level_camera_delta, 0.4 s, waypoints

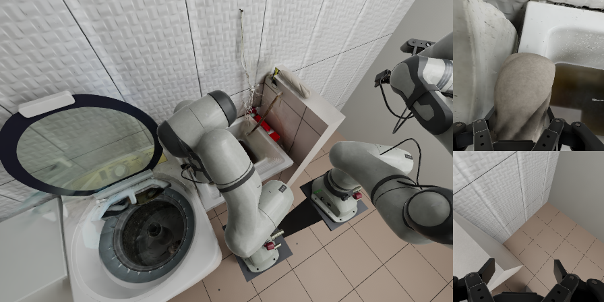R 663 559 634, 17 87 46, 95 -1 -32, 88. L -202 1032 514, -16 96 21, 79 -1 61, 71. Camera 1059, 0 86 51, 100 0 0

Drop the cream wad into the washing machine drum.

R500500500500500500500 L508394465500496500461
